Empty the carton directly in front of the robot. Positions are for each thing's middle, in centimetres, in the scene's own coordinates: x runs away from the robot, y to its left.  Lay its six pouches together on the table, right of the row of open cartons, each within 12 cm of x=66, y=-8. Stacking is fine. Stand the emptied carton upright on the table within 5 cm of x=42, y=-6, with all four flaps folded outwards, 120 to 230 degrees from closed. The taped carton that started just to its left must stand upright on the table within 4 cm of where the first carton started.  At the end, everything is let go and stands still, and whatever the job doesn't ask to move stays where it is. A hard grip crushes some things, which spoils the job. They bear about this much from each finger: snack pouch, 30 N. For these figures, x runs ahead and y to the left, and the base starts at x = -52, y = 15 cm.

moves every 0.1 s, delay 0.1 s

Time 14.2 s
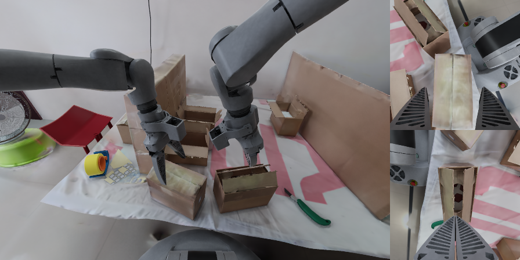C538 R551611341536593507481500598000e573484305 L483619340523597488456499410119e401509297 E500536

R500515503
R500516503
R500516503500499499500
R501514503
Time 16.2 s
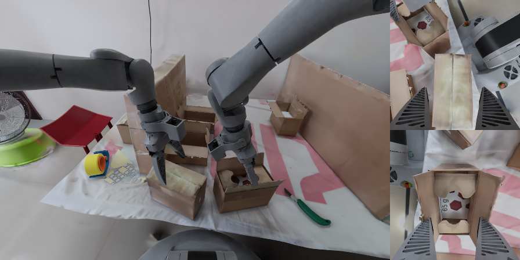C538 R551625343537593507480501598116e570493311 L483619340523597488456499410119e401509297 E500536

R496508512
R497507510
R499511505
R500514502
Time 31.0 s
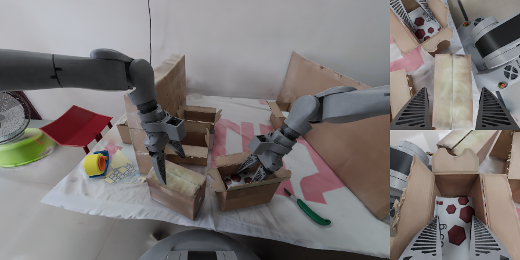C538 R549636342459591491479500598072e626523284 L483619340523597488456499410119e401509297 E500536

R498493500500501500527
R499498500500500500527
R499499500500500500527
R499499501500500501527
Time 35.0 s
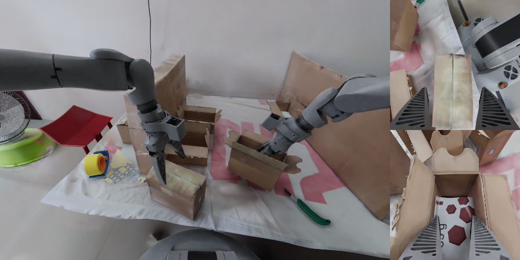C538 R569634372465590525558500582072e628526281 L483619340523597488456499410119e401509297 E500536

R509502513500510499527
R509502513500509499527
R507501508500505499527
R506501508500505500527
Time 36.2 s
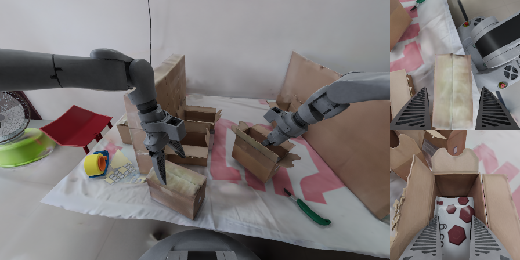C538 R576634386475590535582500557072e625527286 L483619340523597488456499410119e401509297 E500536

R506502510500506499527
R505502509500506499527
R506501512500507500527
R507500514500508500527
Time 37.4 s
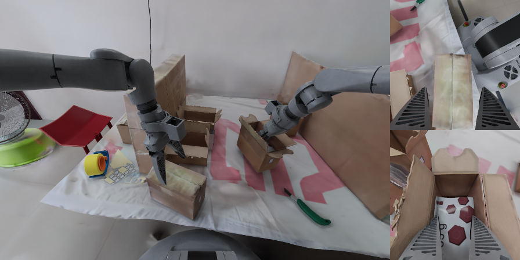C538 R582634400487591540596500529072e619530295 L483619340523597488456499410119e401509297 E500536

R506500513501508499527
R507500516501509499527
R506500515500508500527
R505500511500506500527
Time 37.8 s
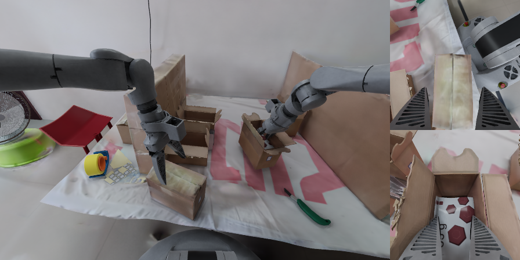C538 R584634406492591542598501518072e616531298 L483619340523597488456499410119e401509297 E500536

R505501511500506499527
R506501513500508499527
R506501515501509499527
R506501515501508500527
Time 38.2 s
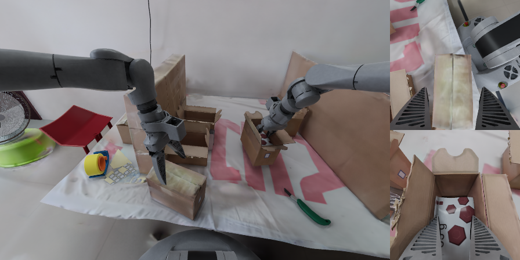C538 R586635410497591542600500507072e613532301 L483619340523597488456499410119e401509297 E500536

R505501511500506500527
R504506507500504499527
R502511504500502499527
R502513504500502500527
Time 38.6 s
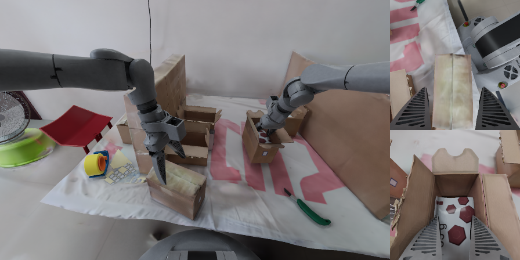C538 R588637413500591542600500501072e610534303 L483619340523597488456499410119e401509297 E500536

R502512504500502500527
R501510504501502500527
R500508503501502500527e497510501
R500506502500501500527e498509500
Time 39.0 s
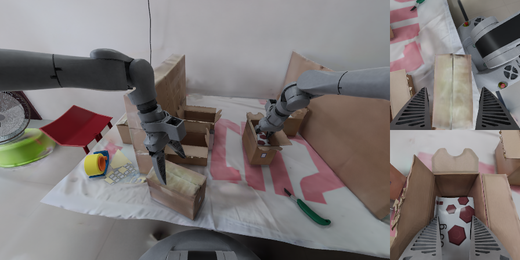C538 R587640415500590543600501498072e608537304 L483619340523597488456499410119e401509297 E500536

R504507499499500499527
R504504498500500499487
R501501500500500499487
R502500501500500499490
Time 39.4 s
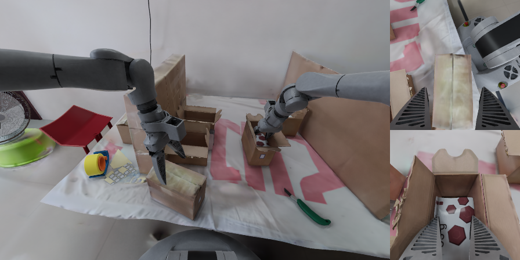C538 R588642415500591542600501498061e608539304 L483619340523597488456499410119e401509297 E500536

R502501500
R502502499
R500500500
R500500500
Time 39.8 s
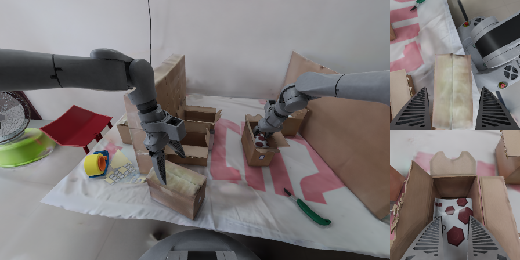C538 R588642415501591542600501498060e608539304 L483619340523597488456499410119e401509297 E500536

hold
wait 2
R502486491506500500500
R501480488508500500500
R501464482514500500500
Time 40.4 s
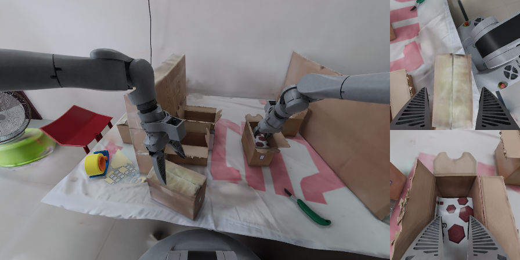C538 R587640413501589546600500498060e613538300 L483619340523597488456499410119e401509297 E500536

R502457477518500499500
R500454470520500501500
R501469477517500501510
R502484483514501501510
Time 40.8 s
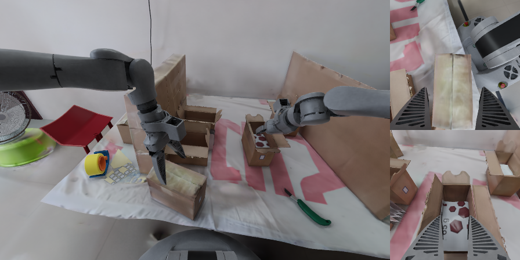C538 R587623403501573568600498500064e629538278 L483619340523597488456499410119e401509297 E500536

R501493485513501501506
R500498488508501501500
R501501487508501501513
R501499487513500500513
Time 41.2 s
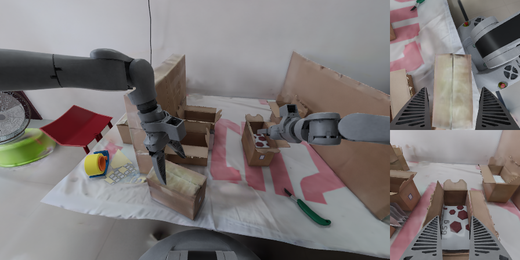C538 R587620400501563577600499499072e633542266 L483619340523597488456499410119e401509297 E500536

R501503484511501501507
R501504484511501501514
R500502484514500501513
R500505484511501501507
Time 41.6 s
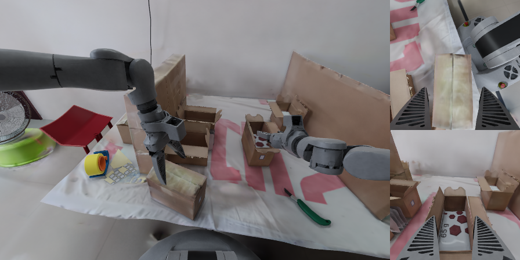C538 R587620393501546589600498500092e634546256 L483619340523597488456499410119e401509297 E500536

R501498488512501501514
R499500486514500501514
R500506484511500501508
R499508484510500501515
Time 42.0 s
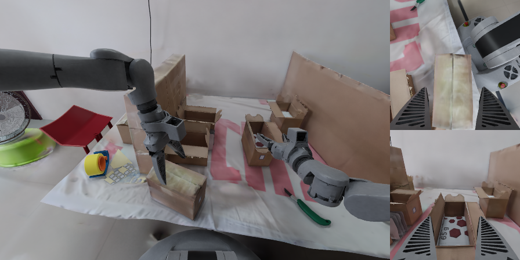C538 R587618389501528596600499499106e634549255 L483619340523597488456499410119e401509297 E500536

R500506484510500500514
R498509482510500500508
R498508486507500500500
R497510487504500501500
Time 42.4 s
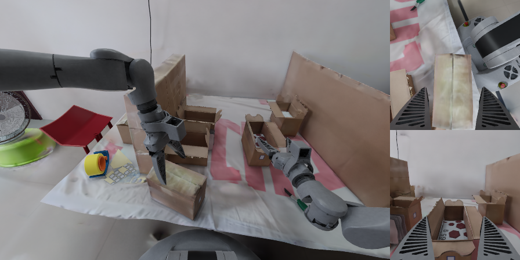C538 R588620384502514599600498498119e632554258 L483619340523597488456499410119e401509297 E500536

R499507487505500501500
R499508485505500501500
R499509485504500500500
R502519478502500499500
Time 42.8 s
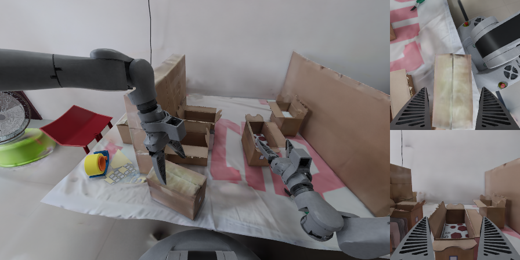C538 R586618381501504600600500499119e631561257 L483619340523597488456499410119e401509297 E500536

R503524475501500499500
R503522478500500500500
R501523483
R500520491e494516491
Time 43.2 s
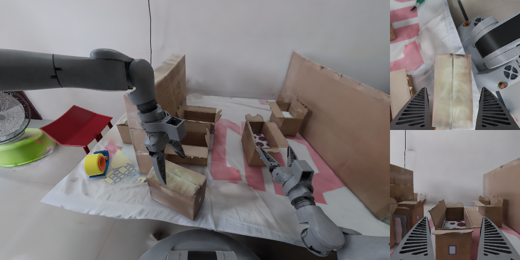C538 R587623375501501600600499499119e629568250 L483619340523597488456499410119e401509297 E500536

R499518495500500500500e493518492
R499523491
R498520493500500500500
R497516496
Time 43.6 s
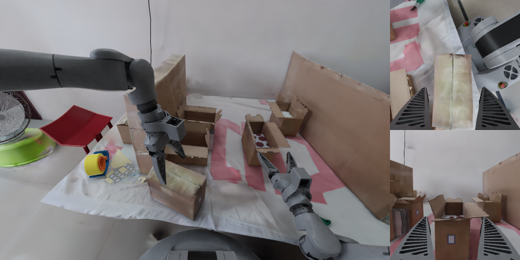C538 R588630373502501600600498498119e626574248 L483619340523597488456499410119e401509297 E500536

R498515497e491518491
R499513497e491516488
R499525492
R500521499
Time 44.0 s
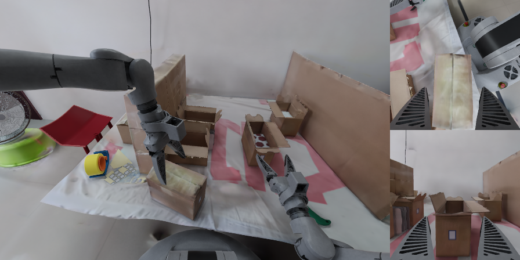C538 R587636373502500600600498498119e623580246 L483619340523597488456499410119e401509297 E500536

R500515505
R500514505e487517493
R500513505e487517491
R499523497
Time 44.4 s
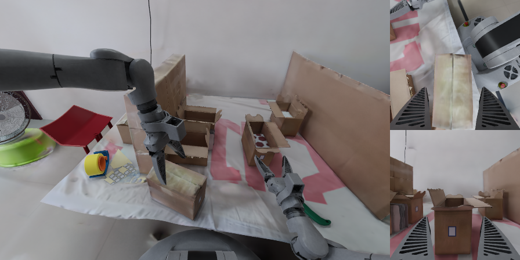C538 R587640375502499600600499498119e619585245 L483619340523597488456499410119e401509297 E500536

R499517500
R500509502
R500507504e491510496
R501506506e490511495
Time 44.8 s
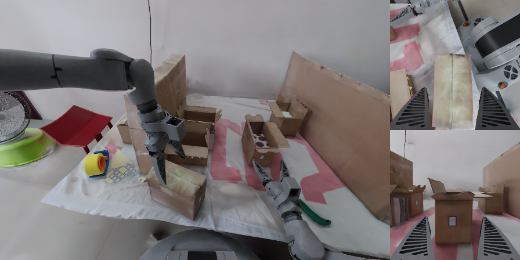C538 R587644376502500600600498498119e617588244 L483619340523597488456499410119e401509297 E500536

R500512502
R500510502
R500506504
R500504505
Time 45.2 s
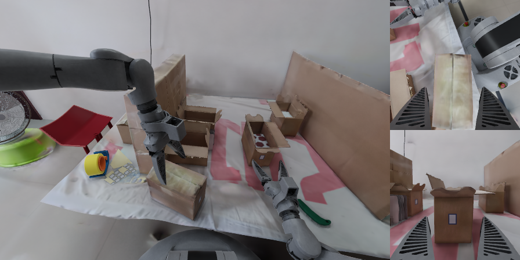C538 R587648378502501600600498498119e614591243 L483619340523597488456499410119e401509297 E500536

R501502505
R501501505
R500501504
R500500504e494506498
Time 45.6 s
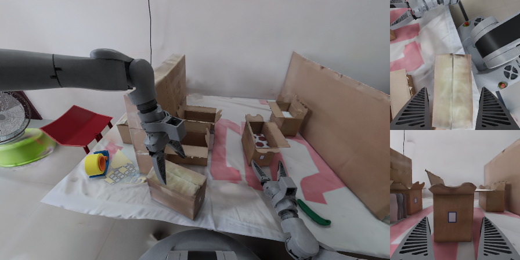C538 R587649379502501600600498498119e612592244 L483619340523597488456499410119e401509297 E500536

R500500504e494506498
R500507499
R500505501
R501503502
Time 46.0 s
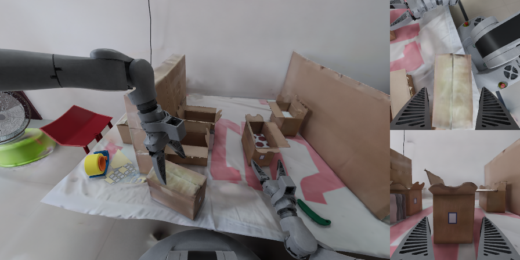C538 R587649380502500600600498498119e611594243 L483619340523597488456499410119e401509297 E500536

R500502502
R501500503
R501500504
R501500504
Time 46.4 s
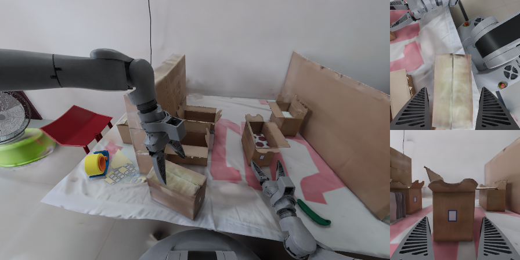C538 R587651381502501600600498498119e610594244 L483619340523597488456499410119e401509297 E500536

R500500503
R500499503
R500499503
R501500503
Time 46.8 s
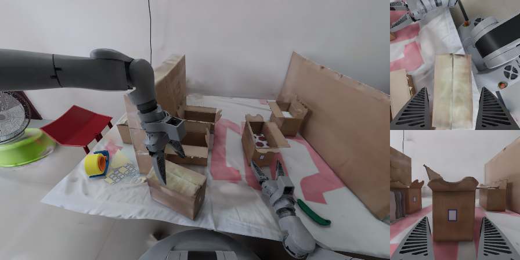C538 R587651381502501600600498498119e609595244 L483619340523597488456499410119e401509297 E500536

R501499503
R500498502
R500498501
hold
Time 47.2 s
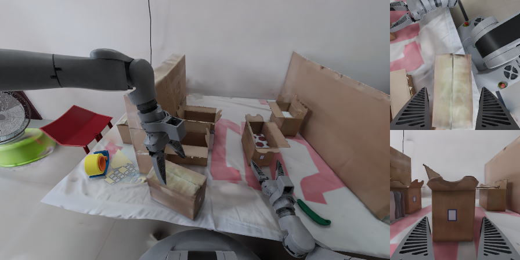C538 R587651382502501600600498498119e609595244 L483619340523597488456499410119e401509297 E500536

hold
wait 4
R498500506501500501500
R497500512
R496499513
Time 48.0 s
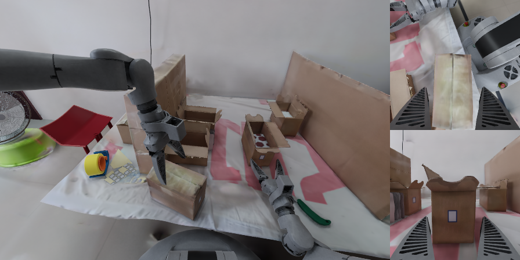C538 R587651384502500600600500498119e607596245 L483619340523597488456499410119e401509297 E500536

R498499513
R501500514
R501500510
R501500509
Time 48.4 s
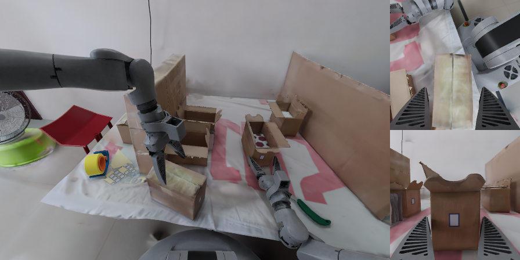C538 R586651389502499600600500498119e605597248 L483619340523597488456499410119e401509297 E500536

R501500510
R501500511
R501500507
R500500503500501500460
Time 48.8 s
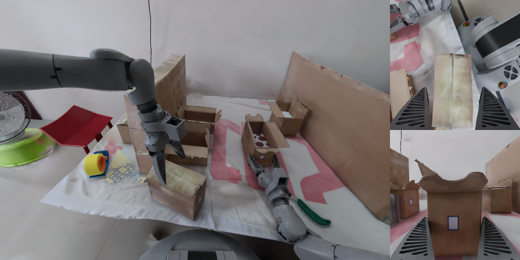C538 R586651392502499600600500498119e604598250 L483619340523597488456499410119e401509297 E500536

R501500501500501500460
R501500501500500499460
R501500501500500499460
R500500500500500499460
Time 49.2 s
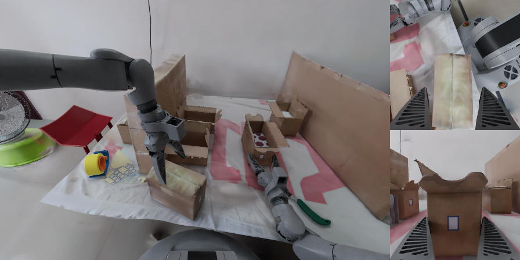C538 R586651392502499600600500498118e604598250 L483619340523597488456499410119e401509297 E500536

R500495501500500496490
R501490503500500492490
R503489507500500486490
R502490509500500482490
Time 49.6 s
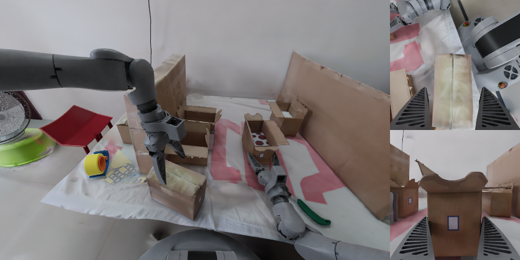C538 R586649393502500600599489498118e606596251 L483619340523597488456499410119e401509297 E500536

R502493507500500488490
R501495505500500494490
R500497503500500496490e499502497
R499497502500500497490e498503496
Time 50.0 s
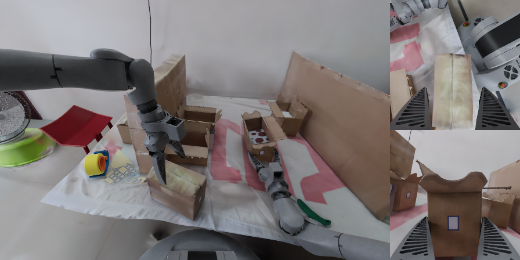C538 R588646397503499600597476497118e608594252 L483619340523597488456499410119e401509297 E500536

R498502499500499497490
R497502499500499497490
R498500501500499497490
R498499502500500497490
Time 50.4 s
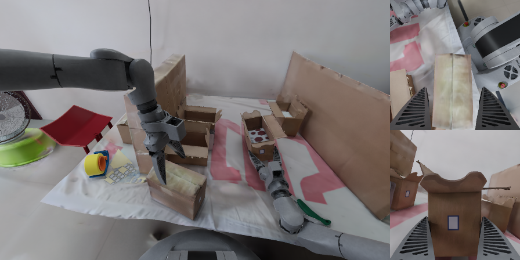C538 R587646397503499600596472497117e608595252 L483619340523597488456499410119e401509297 E500536

R499498502500500497490
R500498502500500497490
R500498502500499497490
R499498502500499497490
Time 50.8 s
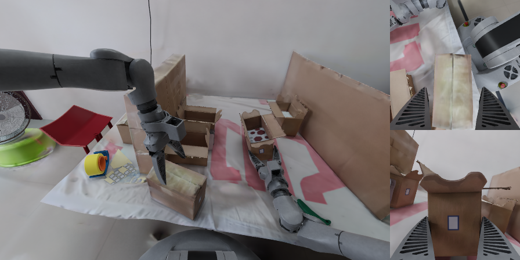C538 R588646398503500600595468497117e608595252 L483619340523597488456499410119e401509297 E500536

R499498502e497503496
R498498501e497504495
R497503496
R495503497
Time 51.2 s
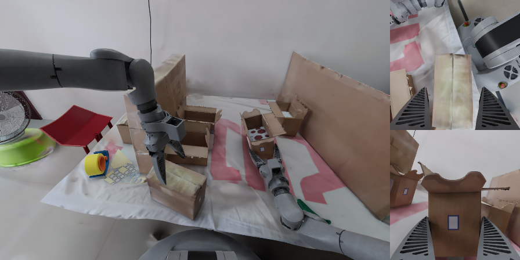C538 R588645399503499600594467497116e608595251 L483619340523597488456499410119e401509297 E500536

R497501498
R497501498
R498500499
hold
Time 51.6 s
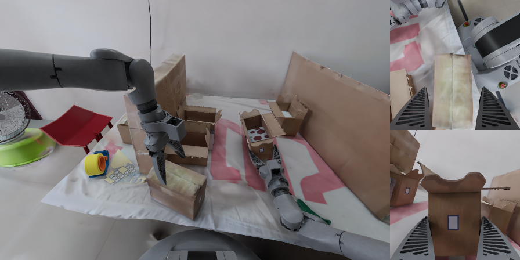C538 R587646398502500600594467498116e608595252 L483619340523597488456499410119e401509297 E500536

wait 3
R500498506500500493490
R501497512500501486490
R504496513500502486490
R505496514500501488490
R505496515500500488490
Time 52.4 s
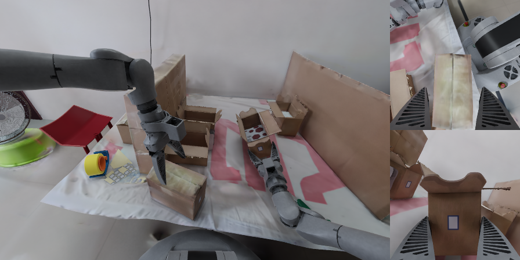C538 R587645402502500600587450498115e607595254 L483619340523597488456499410119e401509297 E500536

R506496516500501487490e495502505
R505496516500501488490e493504505
R505502513499501489490
R505502514499500488490
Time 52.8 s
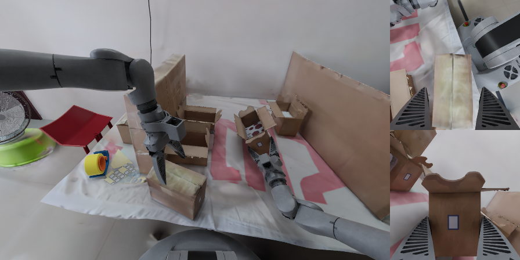C538 R588644408502500600577436499115e606595257 L483619340523597488456499410119e401509297 E500536

R505499511500501492490
R504499511501501492490
R503499513501500489490
R505498517500501488490
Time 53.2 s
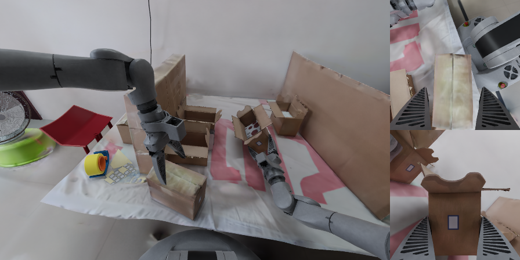C538 R589646412501500600567426499114e604595260 L483619340523597488456499410119e401509297 E500536

R505496512500501492490
R504496512501501492490e492503505
R504497514501500489490e490504507
R505500514500501488490
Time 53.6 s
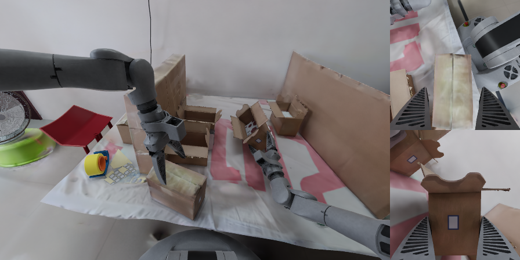C538 R590646417501500600556417499114e602596264 L483619340523597488456499410119e401509297 E500536

R505498515500501487490
R504496517501501486490
R504496515501500488490
R504497515501500487490
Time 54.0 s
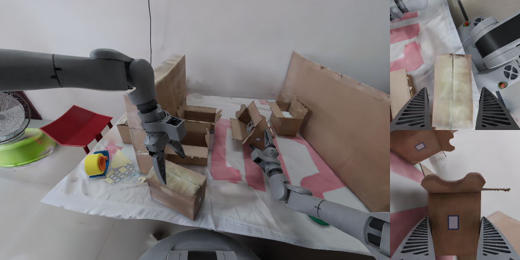C538 R590646422501500600540408500114e598596268 L483619340523597488456499410119e401509297 E500536

R505498516501501484490
R504497512501501489490
R503496511501501488490
R503499511501500483490
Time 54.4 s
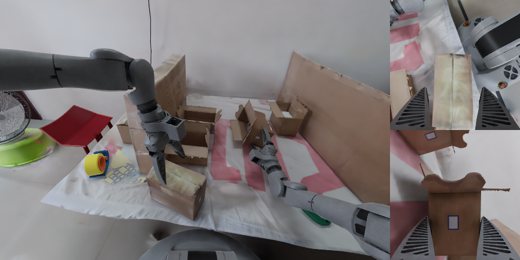C538 R591648427501501600522402500114e594596273 L483619340523597488456499410119e401509297 E500536

R503500510501501481490
R503499508501501481490
R504493505501501484490
R506487503502501487490e504499498
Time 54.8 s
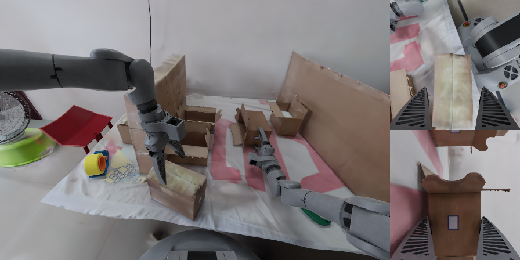C538 R591650429501501600499400501114e591596275 L483619340523597488456499410119e401509297 E500536

R506486502501500488490e507499496
R507490500500501488490
R507491499501501488490
R505490500501501487490
